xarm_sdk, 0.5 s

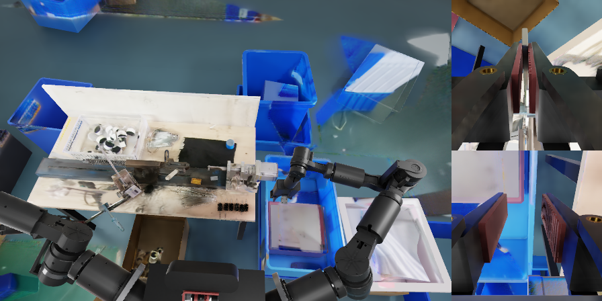R 395 -289 134, 11 0 -99, 0 100 0, 32. L 230 636 80, 33 -40 -86, 76 65 -1, 5. Camera -89 -45 1320, 53 2 -85, 6 -100 2
right.set_servo_cartesian([395.2, -289.0, 133.6, 179.8, 6.1, -179.9])
right.set_gripper_position(314)
left.set_servo_cartesian([229.8, 635.7, 80.1, -179.5, 31.2, 130.7])
left.set_gripper_position(48)

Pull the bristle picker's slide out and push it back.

right.set_servo_cartesian([395.2, -289.0, 133.6, 179.9, 6.1, -179.9])
left.set_servo_cartesian([260.3, 598.4, 80.9, -179.8, 31.5, 129.8])
left.set_gripper_position(0)
